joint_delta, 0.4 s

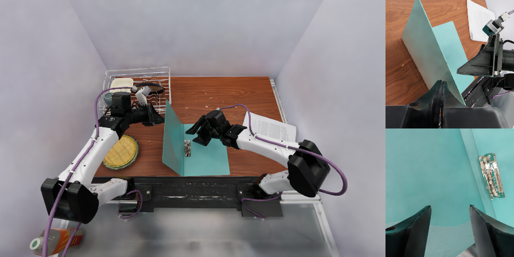R joints 45 83 49 -9 -6 79, 246 12 140, 45 59 -67, -33 -59 -74, 53. L joints -9 66 53 -24 39 -20, 281 141 225, 50 -72 -48, -37 -68 63, 0. Camera -110 11 854, 48 0 -88, 0 -100 0

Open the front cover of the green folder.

R548650488625593634497
